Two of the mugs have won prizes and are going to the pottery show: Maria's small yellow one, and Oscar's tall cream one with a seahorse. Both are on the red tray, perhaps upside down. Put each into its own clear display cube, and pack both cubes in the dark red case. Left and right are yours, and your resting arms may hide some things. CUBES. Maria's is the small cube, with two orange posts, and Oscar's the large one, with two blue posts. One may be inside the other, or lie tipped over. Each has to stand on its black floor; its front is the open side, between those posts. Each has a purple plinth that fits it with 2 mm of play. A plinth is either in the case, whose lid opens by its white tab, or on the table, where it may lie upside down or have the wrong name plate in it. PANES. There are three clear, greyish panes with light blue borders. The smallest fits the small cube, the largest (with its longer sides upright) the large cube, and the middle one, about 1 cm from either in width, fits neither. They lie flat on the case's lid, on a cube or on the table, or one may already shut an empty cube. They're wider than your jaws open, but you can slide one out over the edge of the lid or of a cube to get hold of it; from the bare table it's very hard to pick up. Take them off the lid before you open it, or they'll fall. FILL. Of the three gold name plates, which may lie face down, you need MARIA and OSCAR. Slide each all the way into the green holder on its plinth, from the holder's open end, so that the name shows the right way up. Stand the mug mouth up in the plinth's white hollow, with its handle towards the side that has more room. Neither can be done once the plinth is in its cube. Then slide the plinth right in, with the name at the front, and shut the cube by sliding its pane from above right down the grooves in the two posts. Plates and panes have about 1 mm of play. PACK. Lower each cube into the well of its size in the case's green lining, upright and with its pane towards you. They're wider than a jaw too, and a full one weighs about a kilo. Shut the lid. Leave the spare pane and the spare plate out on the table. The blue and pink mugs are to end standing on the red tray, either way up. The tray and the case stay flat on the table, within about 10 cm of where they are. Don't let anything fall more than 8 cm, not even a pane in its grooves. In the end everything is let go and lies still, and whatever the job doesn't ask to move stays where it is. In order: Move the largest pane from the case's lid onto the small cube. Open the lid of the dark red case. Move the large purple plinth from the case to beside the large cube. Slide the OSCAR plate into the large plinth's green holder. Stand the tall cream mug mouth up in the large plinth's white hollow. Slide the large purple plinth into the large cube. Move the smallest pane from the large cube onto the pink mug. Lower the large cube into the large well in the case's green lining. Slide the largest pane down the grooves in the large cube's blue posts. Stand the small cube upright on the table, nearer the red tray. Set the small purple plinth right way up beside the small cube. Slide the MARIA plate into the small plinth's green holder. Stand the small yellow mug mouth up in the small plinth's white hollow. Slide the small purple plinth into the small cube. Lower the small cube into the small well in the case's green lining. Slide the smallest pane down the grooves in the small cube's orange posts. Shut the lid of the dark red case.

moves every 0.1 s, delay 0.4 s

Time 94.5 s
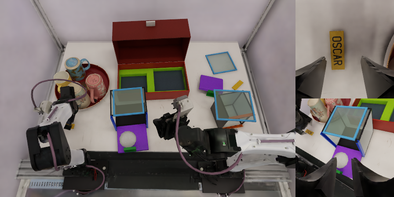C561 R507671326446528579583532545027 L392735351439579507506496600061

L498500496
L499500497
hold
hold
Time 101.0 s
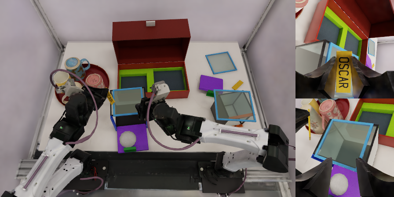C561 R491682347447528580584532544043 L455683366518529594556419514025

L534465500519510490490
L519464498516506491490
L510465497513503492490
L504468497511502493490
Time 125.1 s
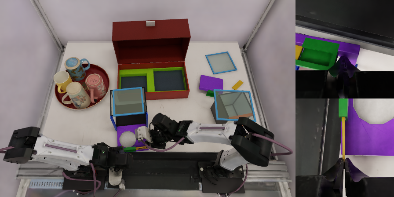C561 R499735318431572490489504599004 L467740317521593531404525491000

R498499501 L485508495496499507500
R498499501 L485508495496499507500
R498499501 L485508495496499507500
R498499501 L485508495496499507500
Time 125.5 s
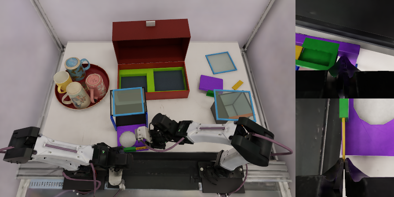C561 R499734318432572490489504599004 L467740317521593531404525491000

R498499501 L485508495496499507500
R498498501 L485508495496499507500
R498499501 L485508495496499507500
R498499501 L485508495496499507500
R498498501 L485508495496499507500
R498498501 L485508495496499507500
R498499501 L485508495496499507500
R498498501 L485508495496499507500
R498498501 L485508495496499507500
R498499501 L485508495496499507500
R498499501 L485508495496499507500
R498499501 L485508495496499507500
R498499501 L485508495496499507500
R498499501 L485508495496499507500
R498499501 L485508495496499507500
R497501500502501501497 L485508495496499506500
R496504500504502501497 L485508495496499506500
R497505499505502500497 L485508495496499507500
R496503500504502501497 L486509495496499507500
R496502501 L487509494496499506500
R498501501 L488508494496499505500
R497500501501501500497 L488508494496499505500
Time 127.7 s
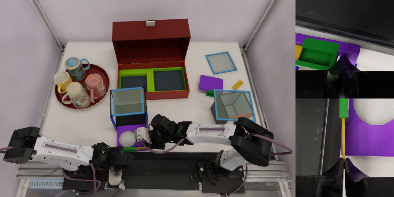C561 R497734318431572492490501599004 L466740317520593531403524491000

R496499501 L488508495496498505500
R495498501501501500497 L488508495496498505500
R494498501 L488508495496498505500
R493498501 L488508495496498505500
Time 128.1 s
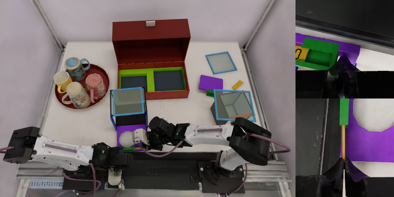C561 R495735317430571494490499600004 L466740317520593531403524491000

R492498501 L488508495496498505500
R493498501 L488508495496498505500
R493498501 L488508495496498505500
R493499501 L488508495496498505500
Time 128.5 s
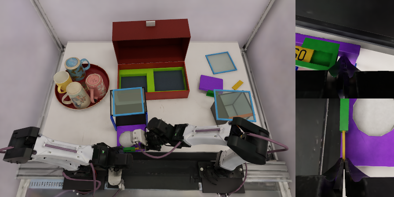C561 R493735317430571495490498600004 L466740317520593531403524491000

R492499501 L488508495496498505500
R492499500 L488508495496498505500
R491498500 L488508495496498505500
R491498500 L488507495496498505500
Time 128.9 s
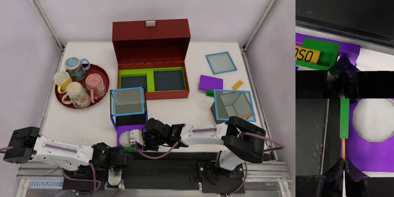C561 R490735317430571495491498600004 L466740317520593531403524491000

R491498499499500499497 L488508495496498505500
R494499499 L488508495496498505500
R496499500 L488508495496498505500
L488508495496498505500
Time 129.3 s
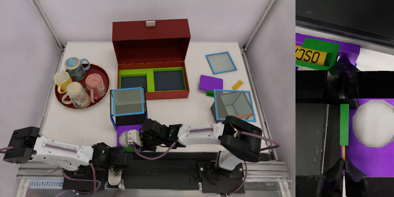C561 R487735317430571495491498600004 L466740317520593531403524491000

L488508495496498505500
R502499500 L488507495496498505500
R502499500 L489507495496498505500
R502499500 L488507495496498505500
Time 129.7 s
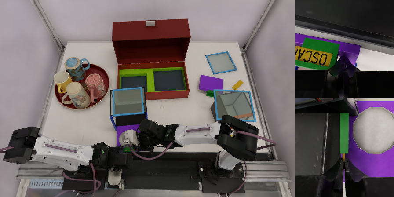C561 R485735316430571495491499600004 L466740317520593531403524491000

L488508495496498505500
L489507495496498505500
L488507495496498505500
L489507495496498505500
L488507495496498505500
R501500499500499500523 L488508495496498505500
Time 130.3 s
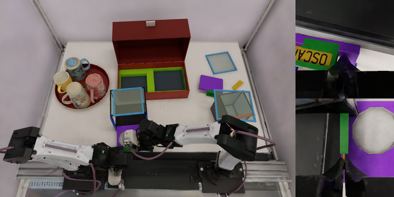C561 R485735316430571495491499600004 L466740317520593531403524491000

R501500499500499500523 L488508495496498505500
R501500499500499500521 L488508495496498505500
R504503497 L489507495496498505500
R506505497 L488508495496498505500
R506505497 L488507495496498505500
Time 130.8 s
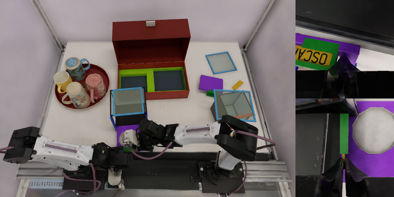C561 R484734317430571495491498600024 L466740317520593531403524491000

R506505498 L488507495496498505500
R506505497 L488507495496498505500
R506505497 L488508495496498505500
R506505497 L488508495496498505500
R505505498 L488508495496498505500
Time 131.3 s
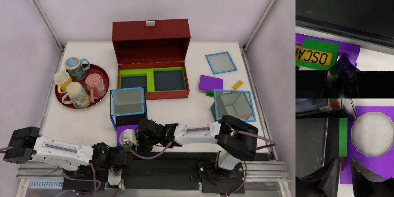C561 R484733317429570495491498600025 L466740317520593531403524491000

R504503499 L489507495496498505500
R502502500 L489507495496498505500
L488507495496498505500
L489507495496498505500
L489507495496498505500
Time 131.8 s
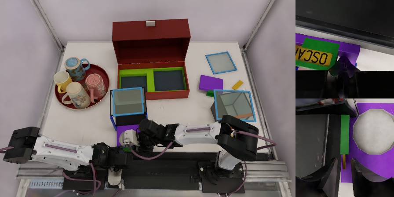C561 R485734316430571494490499600025 L466740317520593531403524491000

R515495498499499498500 L495498499498498502500
R529490496497498496500 L501489503501498499500
R535479497493503499500 L499480504502498499500
R532471501490509502500 L496473504503499500500
R526469506483519509500 L493462503502497500500
R522470508477527514500 L494452503501495497500
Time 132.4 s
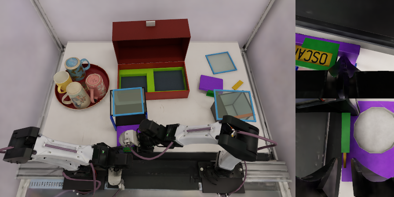C561 R487734316430571494490499599025 L466740317520593531403524491000

R525474510471532516500 L484449504497482494500
R523472511469533518500 L472452505493469491500
R521468511468532521500 L463457506490458489500
R521466511468531523500 L459461508489452488500
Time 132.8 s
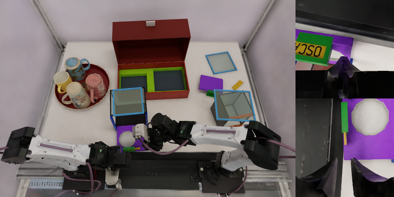C561 R497723317424565496502508600025 L463734317517594531403521490000

R523466510467530524500 L461464509489451488500
R525465510467529525500 L463465511489452487500
R526464510466527526500 L470468514492459487500
R527463510466525527500 L476470516494466487500
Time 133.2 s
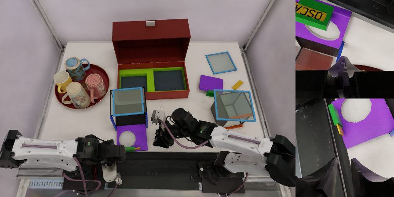C561 R506716320415553506527533591025 L457723318517594529410527466000

R529462511466522529500 L482474518496473488500
R530461511466520530500 L486476521497477489500
R533459511467518531500 L490475529500480488500
R534456511468516532500 L492475536502481487500
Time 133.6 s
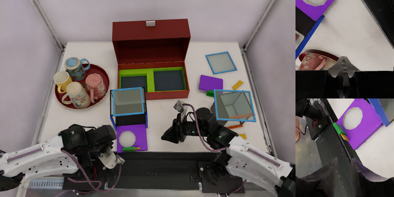C561 R517705324408532524540567563025 L443715323513595527444530422000

R535456512471513531500 L489475544503479487500
R536457513472511530500 L487474551505477486500
R534456513476509527500 L480472561504470485500
R532455512479507524500 L474472568504464484500
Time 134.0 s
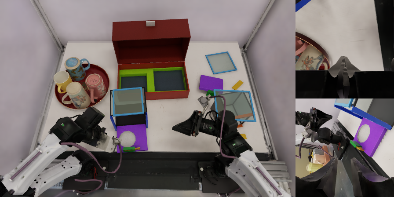C561 R527694328409514540530588538025 L437712328512596525469528409000

R526462512483506520500 L468471573503459483500
R522467513486506517500 L465471575503457483500
R513474510491504511500 L465472570501454483500
R507479507495502507500 L465471565499452484500
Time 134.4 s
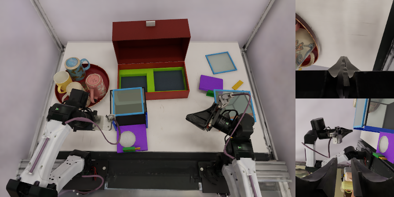C561 R540682334417499556505599510025 L427708342513596523508522403000

R503483504499501503500 L465471565499451484500
R503485505 L463472565500450484500
R503487506 L471480557503460488500
R503487506 L479489549507470492500
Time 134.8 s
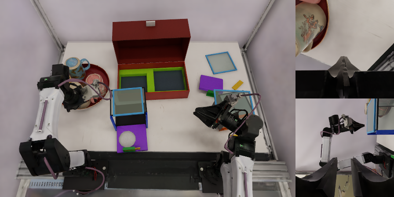C561 R545677336420496560493600497025 L415704362516596523551512415000

R503489505 L497501525504484495500
R503494504 L507506511502492496500
R502498503 L507502507502496498500
R501500502 L504500506502497498500
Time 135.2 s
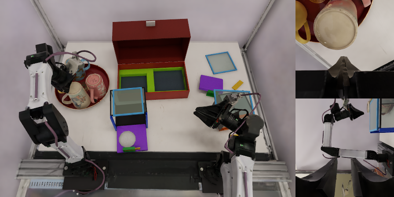C561 R545675336420495559492600497025 L404702379517595527581502442000

L502495508504498499500
L501493509504498500500
L501493509504498500500
L501493509504498500500
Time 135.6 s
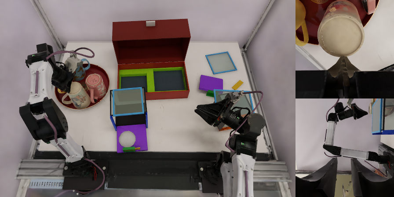C561 R546673337420495560492600498025 L405705380518595526584499446000

L500493509504499500500
L500494509504499500500
L499494507504500501500
L499494506503500501500
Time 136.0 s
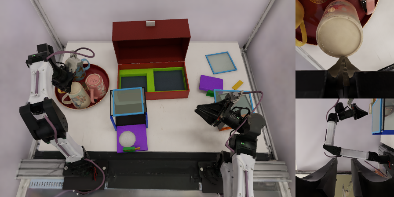C561 R546673337420495560491600498025 L405705380518595526585498447000

L499495504
L499496502
hold
hold
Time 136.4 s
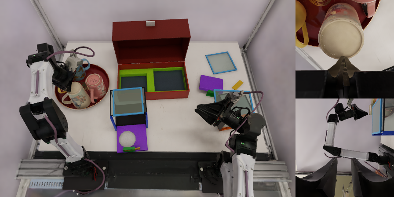C561 R546673337421494561491600498025 L405705381518594528585499448000

hold
L500500499500500500540
L500500498500500500540
L500500499500500500540
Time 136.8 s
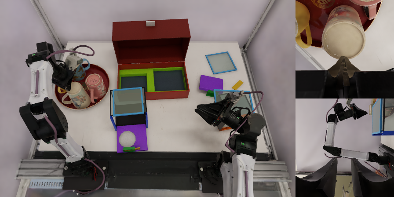C561 R546673337421495561491600498025 L405704382517594530585501448000

L500500499500500500540
L500500499500500500540
L500500499500500500531
L500500499500500500509
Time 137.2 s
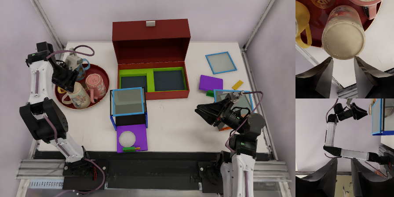C561 R546673337421495561491600497025 L405704382517594530585501448040

hold
hold
hold
L500500500
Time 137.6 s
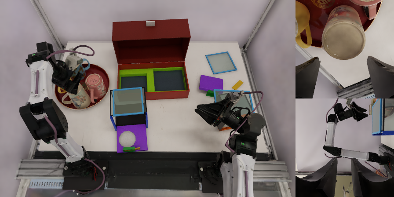C561 R546673337421495561491600497025 L405704382517594530585501448084

L499500502501500500500
L499507505501498501500
L499515509501497502500
L500521510501496502500
L502525508499497501500
L501525507499497502500
L500524507499498502500
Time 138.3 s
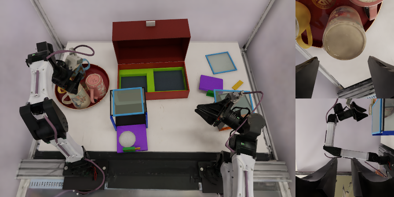C561 R546673337421495561491600498025 L405704383517594531586501448085

L500525507498498502500
L499524506498498502500
L498523506498498502500
L499523503497498501500
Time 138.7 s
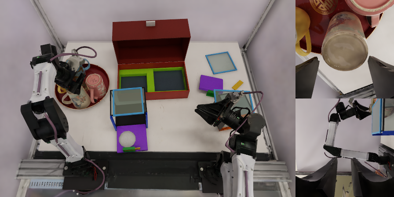C561 R546673337421495561491600498025 L406708385517593532586502449085

L500522502496499501500
L502521501496499500500
L503522500495499500500
L502520498495499500500
